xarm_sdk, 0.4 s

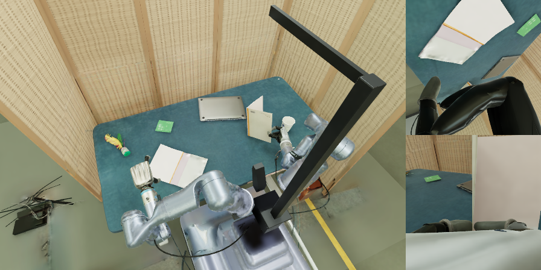R 377 -277 112, 81 56 -19, 55 -83 -7, 2, tips -6 100 103, -29 110 140, -33 74 91, -46 79 77, -59 77 63. L 303 388 209, 42 -57 -71, 90 16 41, 96, tips 8 79 128, 13 165 131, 34 86 85, 42 90 61, 54 91 47. Camera -273 363 1172, 57 -22 -80, -35 -94 1
right.set_servo_cartesian([377.0, -277.3, 111.6, -160.0, -78.0, 14.2])
right.set_gripper_position(14)
right.move_thumb(-6.5, 100.1, 103.0)
right.move_index(-28.9, 109.6, 140.2)
right.move_middle(-33.3, 73.7, 90.9)
right.move_ring(-46.1, 78.7, 77.2)
right.move_little(-58.6, 77.3, 62.9)
left.set_servo_cartesian([303.1, 387.9, 208.7, 150.0, 35.3, 81.7])
left.set_gripper_position(850)
left.move_thumb(8.4, 78.6, 127.9)
left.move_index(13.3, 165.4, 131.5)
left.move_middle(33.6, 86.0, 85.2)
left.move_ring(41.6, 90.1, 61.4)
left.move_little(54.5, 90.8, 47.3)

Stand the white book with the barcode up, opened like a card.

right.set_servo_cartesian([370.9, -282.2, 94.5, -151.1, -85.4, 5.9])
right.set_gripper_position(0)
right.move_thumb(-6.5, 100.0, 103.2)
right.move_index(-28.9, 109.7, 140.2)
